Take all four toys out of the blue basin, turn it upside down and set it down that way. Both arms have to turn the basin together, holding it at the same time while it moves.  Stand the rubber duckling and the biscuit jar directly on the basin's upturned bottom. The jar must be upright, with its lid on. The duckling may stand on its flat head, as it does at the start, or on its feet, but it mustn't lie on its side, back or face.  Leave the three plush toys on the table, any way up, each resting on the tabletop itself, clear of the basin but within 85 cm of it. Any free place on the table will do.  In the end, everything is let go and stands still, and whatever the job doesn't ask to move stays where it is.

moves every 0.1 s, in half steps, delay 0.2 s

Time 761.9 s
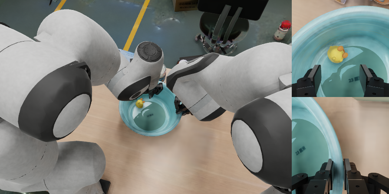C560 R533722360467593513591536480012e556577281 L496717374492598516599506515047e456574297

R495500491 L511524512486444499500
R495500491 L511526512486444499500
R495500491 L511524512486450499500
R495500491 L511524512487456498500
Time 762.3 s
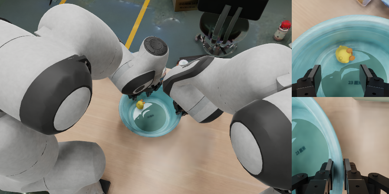C560 R533723360469594513592533480012e555577281 L495717374485598510591509541047e456574300

R495500491 L512522514490470498500
R496500493 L511520512492482497500
R499500496 L512518511493490495500
L511516509495494497500
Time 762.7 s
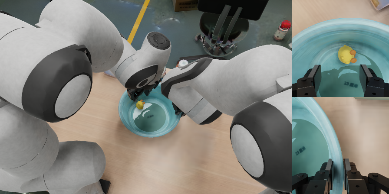C560 R532723359471595513593532479012e555577280 L495718375483598504581512557047e455575304

L511516509495494497500
L511516509495496497500
L511514509495496497500
L508514506
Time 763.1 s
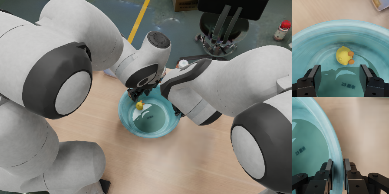C560 R532723359471595513593532479012e555577280 L495718375483598503580512559047e455575306

L505510503
L503506500
hold
L499494498
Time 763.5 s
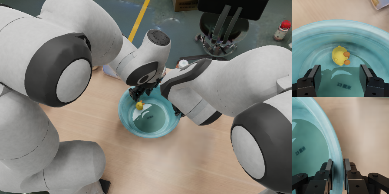C560 R532723359471595513593532479012e555577280 L496720376484599501579512560047e454576310

L497492500
L497492500
L497494497
L497494497
L497494497
L497494497
L497494497
L497494497
L497496497
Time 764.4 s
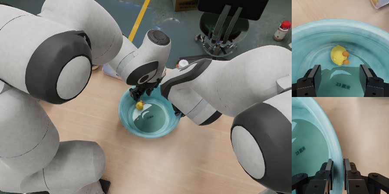C560 R532723359471595513593532479012e555577280 L496721376485599500579512560047e454576311

L496498495
L498500494
L499502496
hold
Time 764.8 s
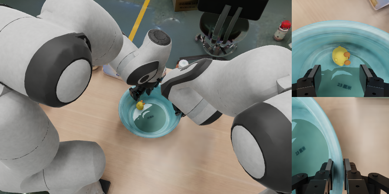C560 R532723359471595513593532479012e555577280 L496720376484599501579512559047e455576310

hold
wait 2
L497526503
L491550502
L490568504
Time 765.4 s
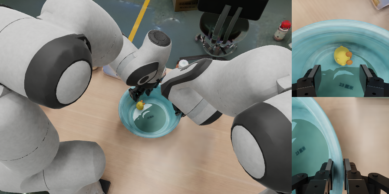C560 R532723359471595513593532479012e555577280 L496720376483599501579513559047e454576310

L494580502
L500582500495500494500
L507568502493500492500
L510558502495500494500
